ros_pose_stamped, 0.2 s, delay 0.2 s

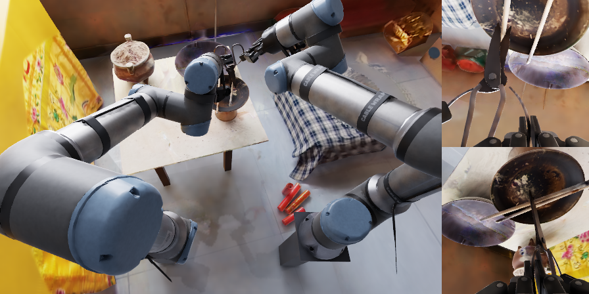R 514 -38 318, 31 61 -73, -88 48 3, 8. L 501 59 310, 82 -7 -57, -9 97 -24, 8. Camera -182 25 918, 50 1 -87, 2 -100 -1
right_pose: {position: {x: 0.5135, y: -0.0382, z: 0.3183}, orientation: {x: -0.468, y: 0.803, z: 0.201, w: 0.309}}
right_gripper: {position: 0.0081}
left_pose: {position: {x: 0.5011, y: 0.0594, z: 0.3099}, orientation: {x: -0.097, y: 0.882, z: -0.089, w: 0.452}}
left_gripper: {position: 0.0083}

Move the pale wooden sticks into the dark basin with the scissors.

right_pose: {position: {x: 0.5162, y: -0.0296, z: 0.3217}, orientation: {x: -0.471, y: 0.800, z: 0.206, w: 0.310}}
right_gripper: {position: 0.0000}
left_pose: {position: {x: 0.5054, y: 0.0542, z: 0.3133}, orientation: {x: -0.093, y: 0.881, z: -0.096, w: 0.453}}
left_gripper: {position: 0.0000}
